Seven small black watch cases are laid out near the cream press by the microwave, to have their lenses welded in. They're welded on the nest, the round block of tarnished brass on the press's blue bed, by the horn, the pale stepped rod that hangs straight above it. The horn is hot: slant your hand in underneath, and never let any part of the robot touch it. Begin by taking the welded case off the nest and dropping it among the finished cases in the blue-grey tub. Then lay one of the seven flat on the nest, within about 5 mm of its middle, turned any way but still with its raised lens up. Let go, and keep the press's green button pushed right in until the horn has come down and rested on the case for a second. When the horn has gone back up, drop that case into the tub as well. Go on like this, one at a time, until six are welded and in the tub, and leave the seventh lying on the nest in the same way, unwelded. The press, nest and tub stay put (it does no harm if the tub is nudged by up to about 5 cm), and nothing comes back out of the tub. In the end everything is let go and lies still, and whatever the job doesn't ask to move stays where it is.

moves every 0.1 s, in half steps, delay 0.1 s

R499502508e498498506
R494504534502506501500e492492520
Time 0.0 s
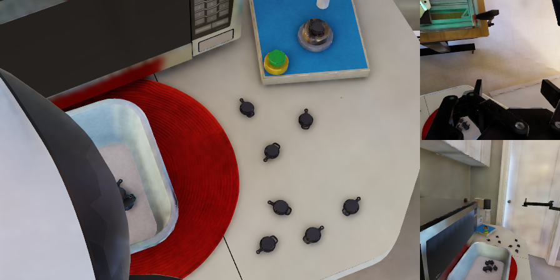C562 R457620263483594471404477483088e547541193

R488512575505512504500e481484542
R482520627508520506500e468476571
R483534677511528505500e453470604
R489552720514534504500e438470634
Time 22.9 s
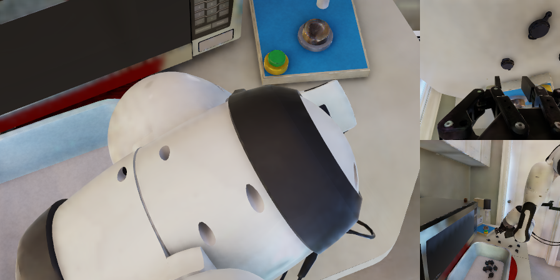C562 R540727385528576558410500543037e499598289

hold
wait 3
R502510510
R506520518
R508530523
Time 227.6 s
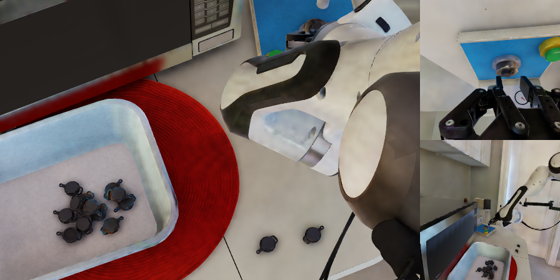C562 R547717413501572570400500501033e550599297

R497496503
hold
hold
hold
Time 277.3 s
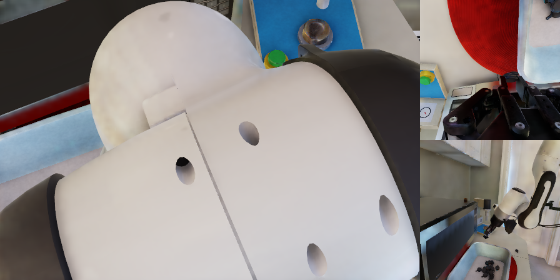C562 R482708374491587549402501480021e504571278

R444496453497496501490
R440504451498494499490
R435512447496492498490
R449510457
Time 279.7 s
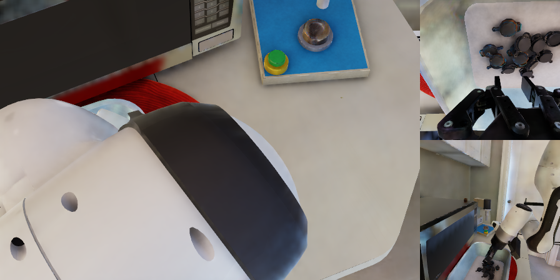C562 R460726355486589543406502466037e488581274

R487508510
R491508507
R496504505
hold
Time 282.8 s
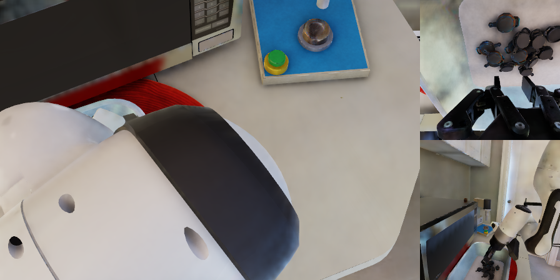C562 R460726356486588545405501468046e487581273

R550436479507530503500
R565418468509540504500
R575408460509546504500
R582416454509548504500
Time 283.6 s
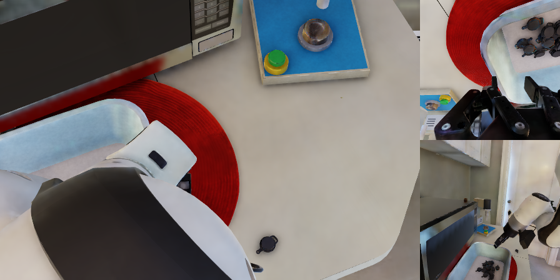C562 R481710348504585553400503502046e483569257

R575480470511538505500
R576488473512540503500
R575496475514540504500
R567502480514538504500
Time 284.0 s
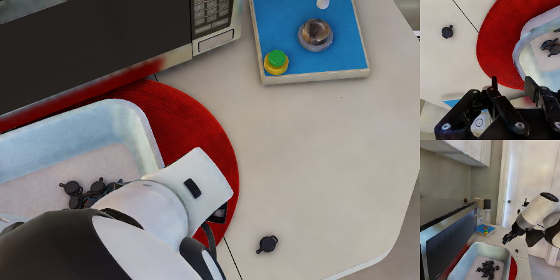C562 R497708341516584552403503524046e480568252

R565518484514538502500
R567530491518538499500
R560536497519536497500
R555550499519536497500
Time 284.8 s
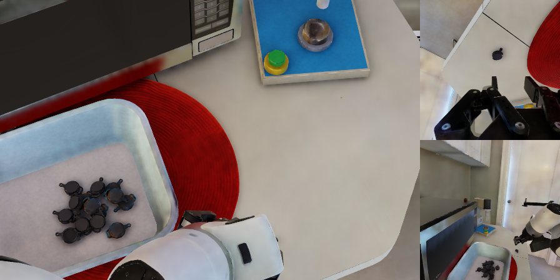C562 R517718331535581548416504554046e471579250

R503536525515516500500
R502534522513514501500
R500532522511512500500
R498528525509510499500
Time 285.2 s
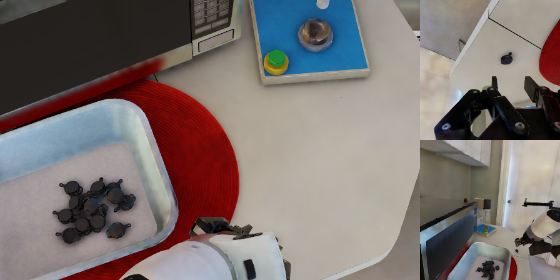C562 R521722329539579548420503561046e467586249

R493522527508508501500
R491522527508508501500
R490520524508508501500
R493522523508510501500
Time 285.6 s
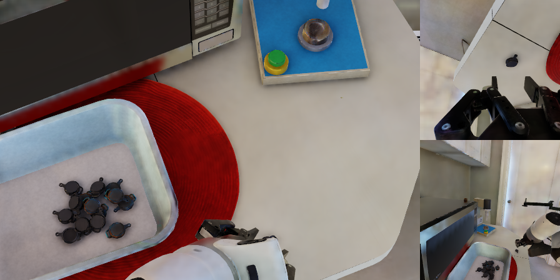C562 R523724329541578547423503563046e466589249

R491522522508508501500
R488518523508506501500
R484516524508504501500
R482514523508504501500
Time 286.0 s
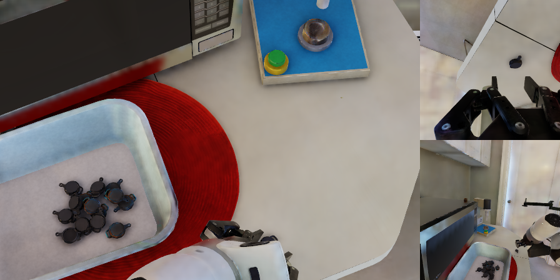C562 R524726329543578546424503565046e465591249

R480512522506504502500
R479512524506502502500
R479510524507502503500
R485508522506502500500
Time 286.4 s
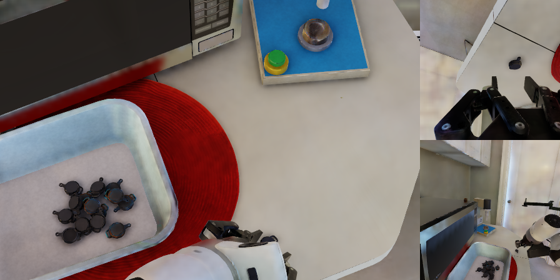C562 R523726329543578546425502566046e464592249

R491506516
R498502510
R502500505
R504498502
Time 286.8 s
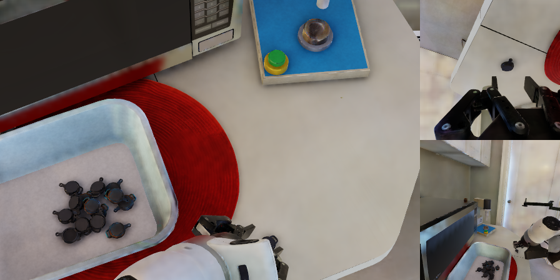C562 R521728332543576548425501566046e463595247

R504496500
R501496498
R499496497
R497498497
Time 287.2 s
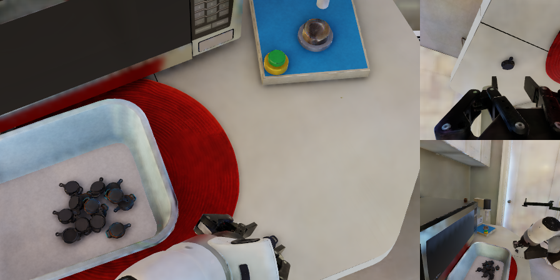C562 R522727332544576548425501566046e463596247

R497498497
R497498497
R497498497
R497498497
R497498497
R497498497
R500498496
R500498496
R502498496
R502500496
R503500497
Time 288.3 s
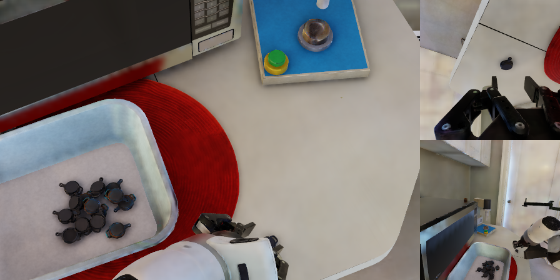C562 R521727332543576548425500567046e463595247

R503500497
hold
hold
hold
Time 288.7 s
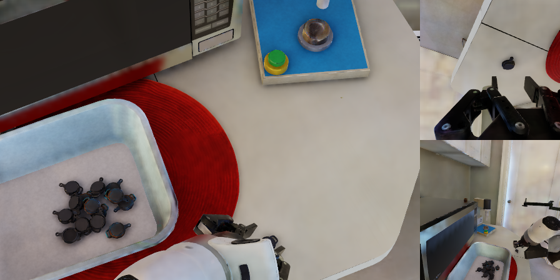C562 R522727332544576548426501567046e463595247

hold
hold
R503514508
R508524516
R512534524
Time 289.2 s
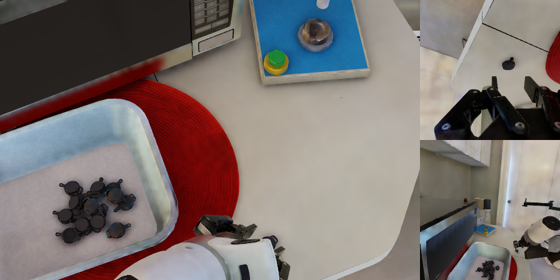C562 R522727331544576547425501567046e463595247

R511538531
R509534532
R507534529
R506534526505496498500
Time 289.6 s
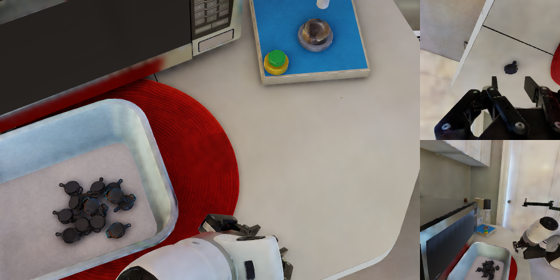C562 R523730332543578545427501568046e464596251

R503530523505496498500
R504530521505494498500
R505530519505494498500
R506528518507496499500
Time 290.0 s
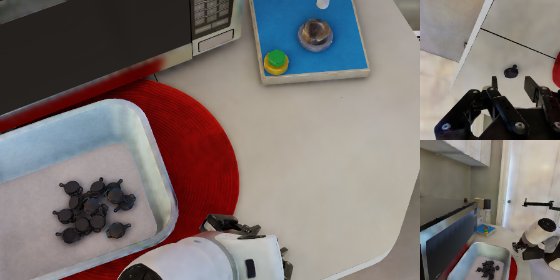C562 R523733333543578545426502568046e465598253

R506528516507496499500
R507528514507496499500
R505526515507496499500
R505526515507498499500
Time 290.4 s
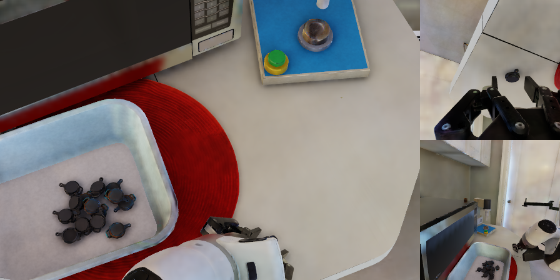C562 R524734333543578545426502567046e465599254

R504524517507498499500
R504520517507498499500
R504518517507498499500
R505516515507498499500
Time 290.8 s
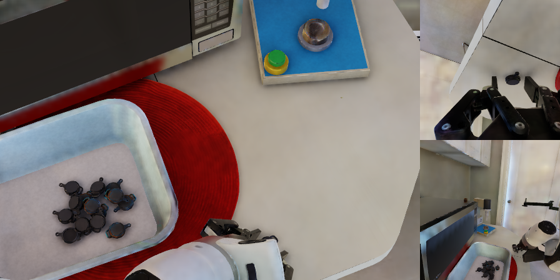C562 R524735333543578545426502567046e465600254

R505516515507498499500
R505516515507498499500
R505516513507500499500
R504514510
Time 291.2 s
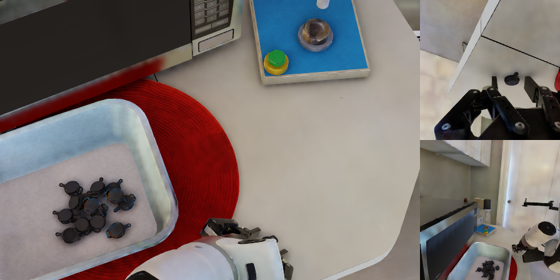C562 R524736334543577547425502566046e464602254

R502510505
R501510503
R498510499
R498510499
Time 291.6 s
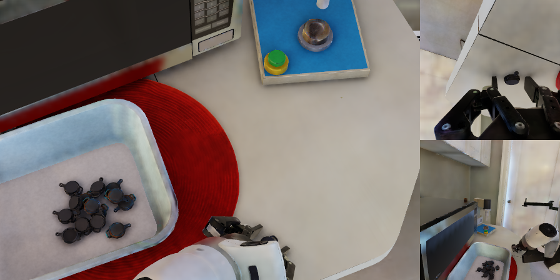C562 R525736335543576549425500566046e464604254

R498510499
R498504499
R501500498
R501500498497500501491
R501500498497500501491
R501500498497500501486
R499500497497500501493
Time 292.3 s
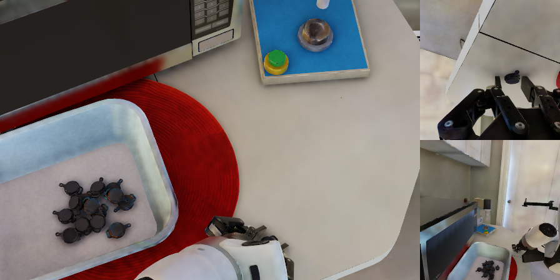C562 R525736335543576549425500566036e464604255

R497500497497500501478
R496498494497500501484
R496498494496500500486
R496498494496500500492
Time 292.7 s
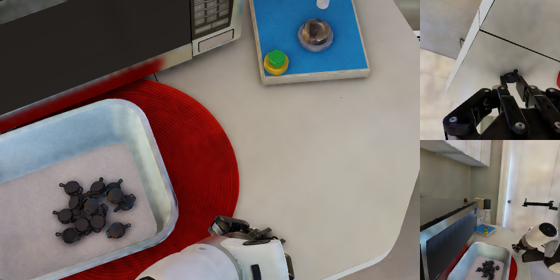C562 R525736335543576549425500566022e464604255

R496498494496500500492
R496498494496500500492
R496498494
R496498494
R496498494
R496498494
R498482499
R500466506496496500490
R503442523497492501490
R511416537497488501490
R520412556497484501490
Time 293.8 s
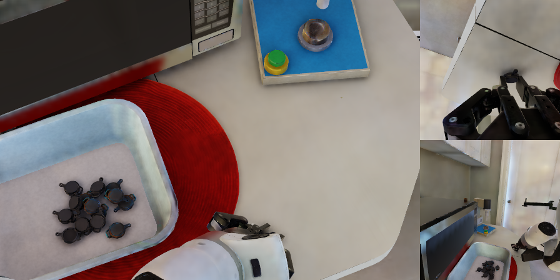C562 R525734338542576550423500564022e465603256

R526418567497480501490
R528432572497478501490
R530446579498476499490e567450569
R528456585500474500490e568464567
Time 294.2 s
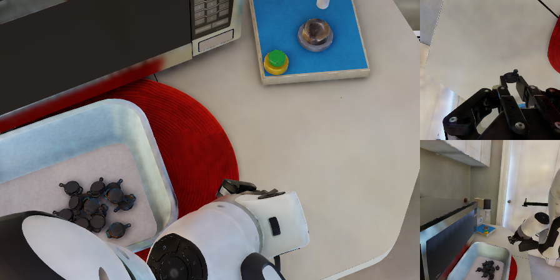C562 R528726348537576554418500557022e472596264

R525464592501472498490
R515472569501478498490
R515472573501478498490
R513472579503476499490
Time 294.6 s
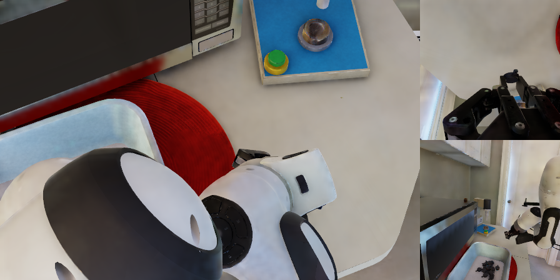C562 R533723360531576557412500548022e481594274

R514470590503474499490
R515472573503480499490
R520472577503478497490
R516472580503476497490
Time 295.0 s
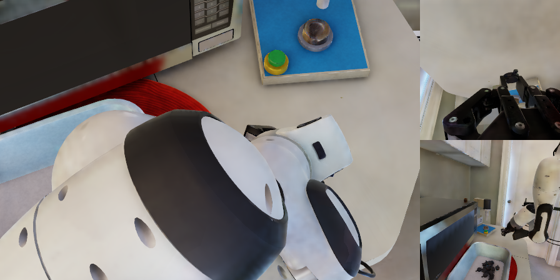C562 R536722371525576560408500539022e489594281

R516472591503472497490
R511476572503478499490
R514478577503478499490
R512480581503476499490
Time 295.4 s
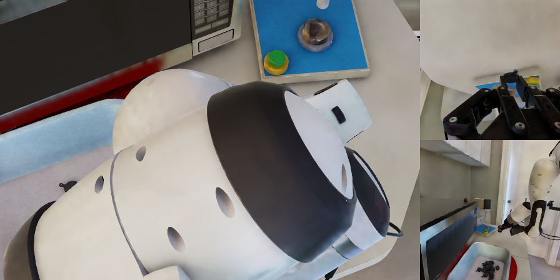C562 R539720382519575563404500529022e498594287

R512478592503472497490
R509480573503478497490
R514480577503478497490
R512484581503476497490
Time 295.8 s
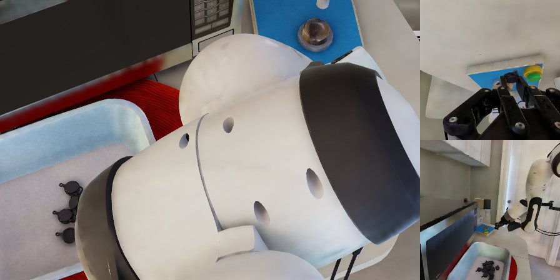C562 R542718393513574566402499520022e509595292

R512486587502474496490
R519490596502474496490e614514528
R522496604502476496490e623524527
R515504599502480496490
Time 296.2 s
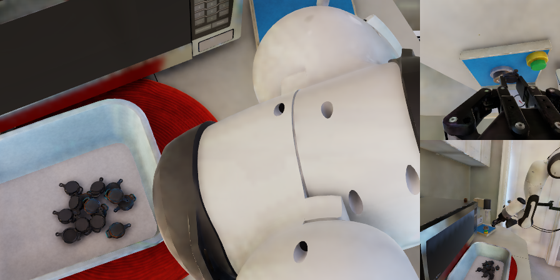C562 R545716404504574567400498508022e522596296

R509512593502484494490
R498516566502490494490
R490528556500494496490
R483534547500494496490
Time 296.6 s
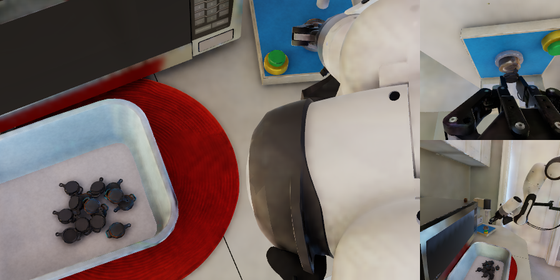C562 R548715415500573569400498502022e536600299

R483532545498496495490
R490526535
R493522532
R493522527
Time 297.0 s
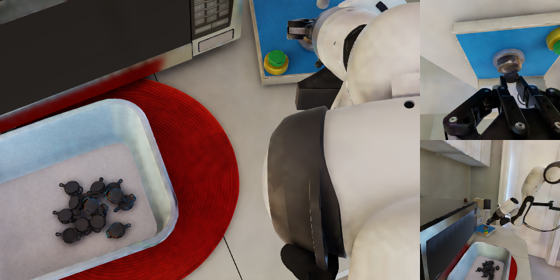C562 R547719420500573568400498501022e539605300

R492522525
R490520518
R490520513
R490522513
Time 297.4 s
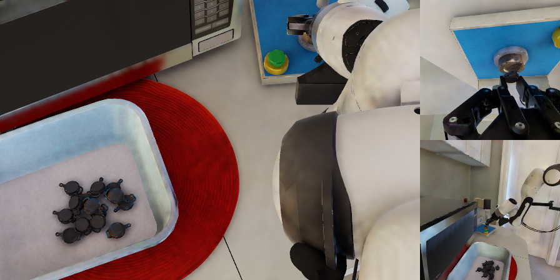C562 R548720423500573569400498502022e541608300

R488522512498496495490
R488524512
R490520509
R491518507
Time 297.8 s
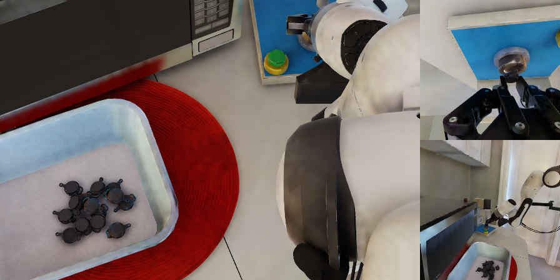C562 R547721425500572569400499501022e542610300

R490514502
R490512502
R488512502
R489512500497498497490
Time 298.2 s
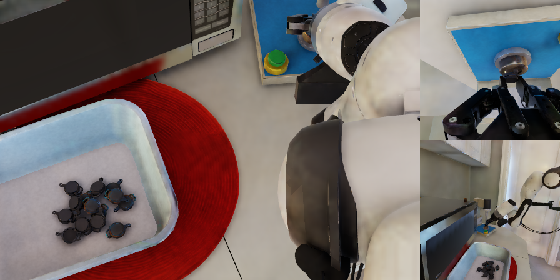C562 R548722425500572569400499501022e542611300

R489510500
R494506500
R497504501
hold
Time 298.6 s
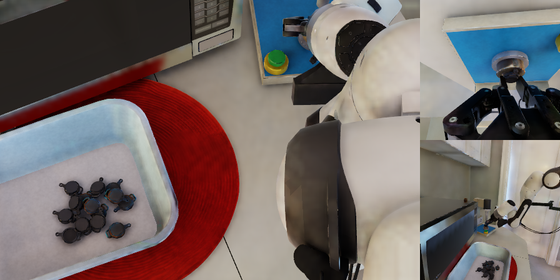C562 R546723425500573568400500500022e542612300

hold
hold
hold
R500500500500500500516
R500500500500500500516
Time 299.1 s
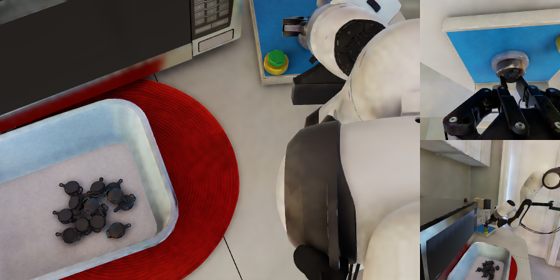C562 R546724425500573568400500500022e542612300

R500500500500500500516
R500500500500500500507
hold
hold
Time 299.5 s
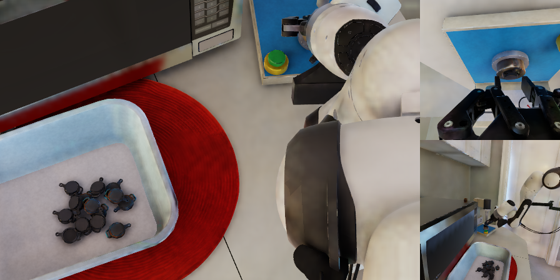C562 R546724425500573568400500500037e542612300

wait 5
R500490489
R499480480
R496468464494504500500
R492458445489506500500
R485438422482510501500
R483424404476514501500
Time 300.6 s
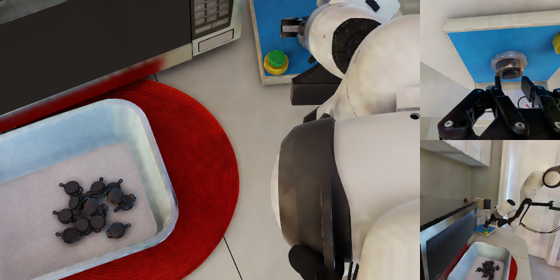C562 R546722424501574567400501500037e541608300

R483416400471518501540
R480410397471518503540
R478422407474516505540
R483436415479512504539
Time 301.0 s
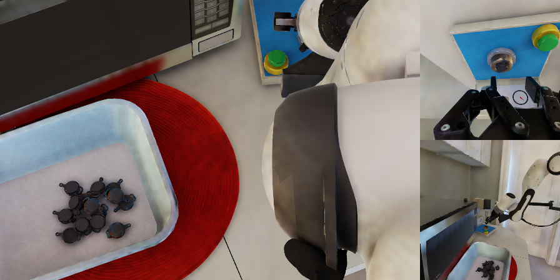C562 R543713416505580559400502506053e538594297

R494458430485508505530
R501474444490506504521
R507486457492504503512
R507490466495504502500
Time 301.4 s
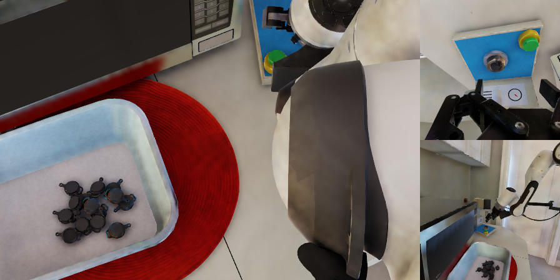C562 R541708411506584554400501509086e539584293

R507488473
R506486474
R505486478
R504488484
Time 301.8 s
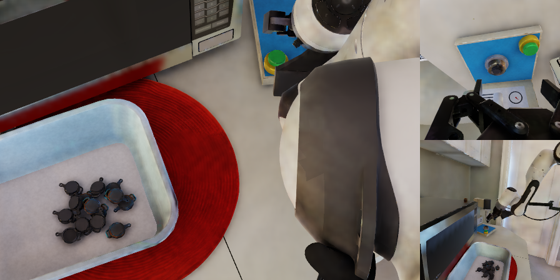C562 R541708408506585553400501509088e540582293

R502492490
R500498496
R499502502
R498504504
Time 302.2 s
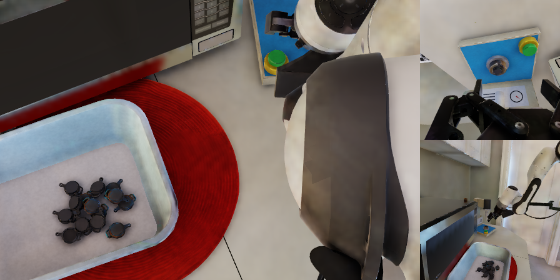C562 R542706406506585552401500511088e540580291

R500504506
R500504506
R500504506
R500504506
R500504506
R500504506
R500504506
R500504506
R500504506
R500502506
R500502506
R498500506
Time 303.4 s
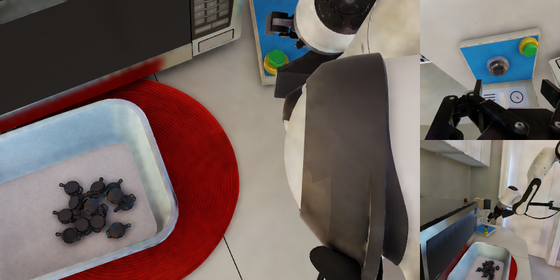C562 R542706406506585552401500511088e540580291

R498500504
hold
hold
hold
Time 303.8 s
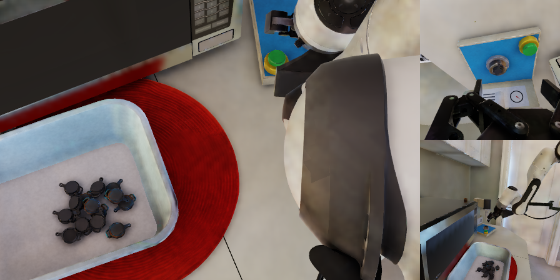C562 R542706407506585552401500511088e540581292

hold
hold
hold
hold
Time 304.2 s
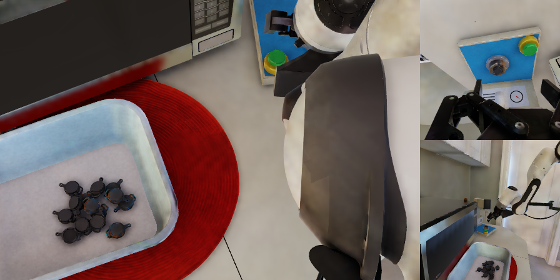C562 R541706407506585552401500511088e540581292

hold
hold
hold
hold
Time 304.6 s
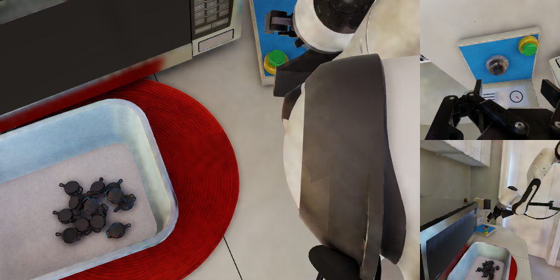C562 R541706407506585552401500511088e540581292

hold
hold
hold
hold
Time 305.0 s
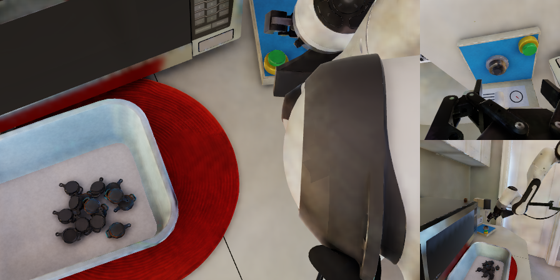C562 R541706407506585552401500511088e540581292

done
